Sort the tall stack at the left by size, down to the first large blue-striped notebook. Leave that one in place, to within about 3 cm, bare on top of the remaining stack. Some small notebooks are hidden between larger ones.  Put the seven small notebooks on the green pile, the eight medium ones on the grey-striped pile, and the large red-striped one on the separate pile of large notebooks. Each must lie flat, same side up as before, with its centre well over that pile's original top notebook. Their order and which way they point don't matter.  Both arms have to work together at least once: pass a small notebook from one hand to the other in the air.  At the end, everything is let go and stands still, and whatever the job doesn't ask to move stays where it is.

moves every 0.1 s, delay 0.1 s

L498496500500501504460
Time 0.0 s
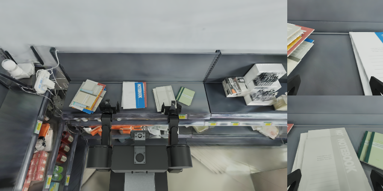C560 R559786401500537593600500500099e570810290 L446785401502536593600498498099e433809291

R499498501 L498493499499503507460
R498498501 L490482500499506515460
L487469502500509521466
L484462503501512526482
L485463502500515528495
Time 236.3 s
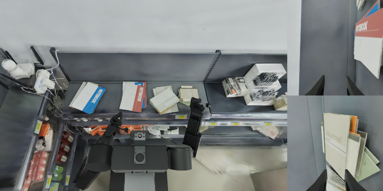C560 R603785410499556583501583444025e596796312 L468774373541500591500600500030e406797270

hold
hold
hold
hold
hold
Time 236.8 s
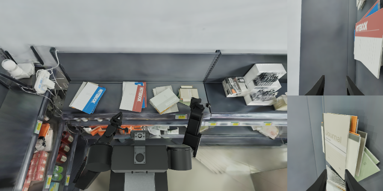C560 R603785410499556583501583444025e596796312 L468774373541500591500600500030e406797270

done
